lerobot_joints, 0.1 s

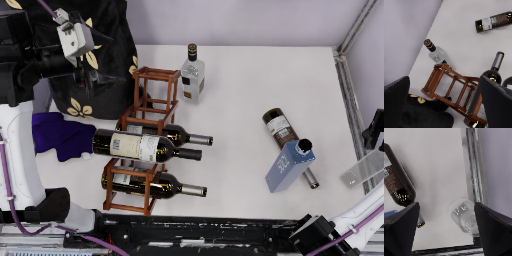R joints -53 65 77 -60 -35 -32, 226 -462 281, 79 -8 -61, -11 -99 -1, 71. L joints 3 88 127 -72 64 50, 304 180 470, 41 -88 -24, -89 -32 -32, 84. Camera -120 -7 981, 45 3 -89, 2 -100 -2
{"right_j1.pos": -53.2, "right_j2.pos": 64.7, "right_j3.pos": 76.8, "right_j4.pos": -59.7, "right_j5.pos": -35.0, "right_j6.pos": -31.7, "right_grip.pos": 85, "left_j1.pos": 3.0, "left_j2.pos": 88.2, "left_j3.pos": 126.6, "left_j4.pos": -71.9, "left_j5.pos": 64.2, "left_j6.pos": 50.0, "left_grip.pos": 100}

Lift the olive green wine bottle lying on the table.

{"right_j1.pos": -44.2, "right_j2.pos": 68.3, "right_j3.pos": 78.7, "right_j4.pos": -61.3, "right_j5.pos": -31.7, "right_j6.pos": -31.6, "right_grip.pos": 100, "left_j1.pos": 3.0, "left_j2.pos": 88.2, "left_j3.pos": 126.6, "left_j4.pos": -71.9, "left_j5.pos": 64.2, "left_j6.pos": 50.0, "left_grip.pos": 100}
